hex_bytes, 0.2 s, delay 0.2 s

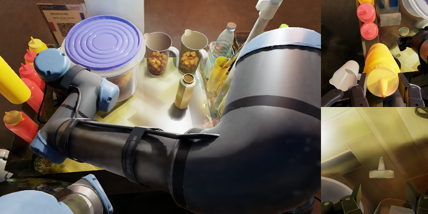R -250 665 369, -8 98 18, -92 0 -38, 64. L -382 348 326, 0 100 -1, 100 0 -2, 46. Camera 743, 5 87 50, 100 -6 0

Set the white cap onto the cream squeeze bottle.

8038097FC7F980580443A80181C8037FE805812EFC
